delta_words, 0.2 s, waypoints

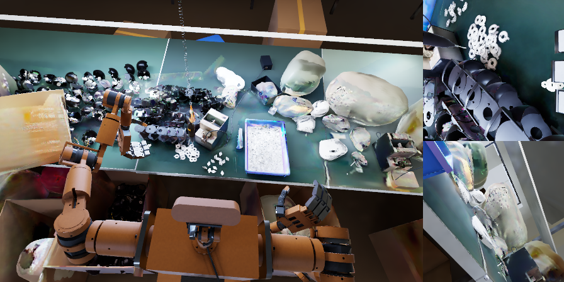R 455 1140 400, 10 37 92, -100 2 10, 100, tips -130 -37 144, -207 -150 122, -186 -182 119, -157 -207 107. L -353 1129 733, 83 27 50, 23 65 -73, 88, tips -133 49 137, -180 149 124, -153 175 124, -127 200 113. Camera 1269, 2 86 52, 100 -2 0

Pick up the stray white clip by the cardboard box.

R right 0 close 1t500500500i500500500r501500500 L up 15 tipaway 1 close 1t500500500i500500500m500500500r500500500
